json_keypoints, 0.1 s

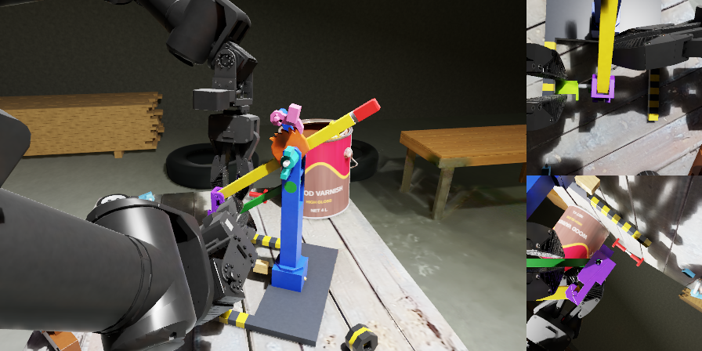R 490 -17 141, 29 95 -14, -52 28 81, 10. L 478 58 120, -9 -20 -98, -90 44 -1, 18. Camera 424 -588 467, 16 90 -41, 99 -17 0
{"right": {"points": [454.3, -130.2, 157.9, 497.5, -21.0, 128.8, 481.6, -12.5, 153.3]}, "left": {"points": [488.7, 82.1, 237.3, 460.9, 66.2, 120.1, 494.5, 49.5, 120.4]}}

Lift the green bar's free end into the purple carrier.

{"right": {"points": [454.4, -130.4, 158.1, 494.9, -19.7, 133.2, 484.5, -14.1, 149.3]}, "left": {"points": [488.3, 81.9, 237.2, 468.4, 62.1, 120.1, 486.3, 53.2, 120.2]}}
